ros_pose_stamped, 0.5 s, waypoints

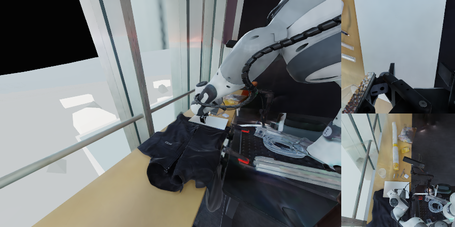R 553 -130 63, 2 -42 -91, -5 90 -42, 75. Camera 305 591 467, 60 -68 -42, -77 -63 -8
pose: {position: {x: 0.5530, y: -0.1299, z: 0.0625}, orientation: {x: -0.028, y: 0.976, z: -0.217, w: 0.005}}
gripper: {position: 0.0749}

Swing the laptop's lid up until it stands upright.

pose: {position: {x: 0.5529, y: -0.1297, z: 0.0531}, orientation: {x: -0.028, y: 0.976, z: -0.216, w: 0.006}}
gripper: {position: 0.0746}
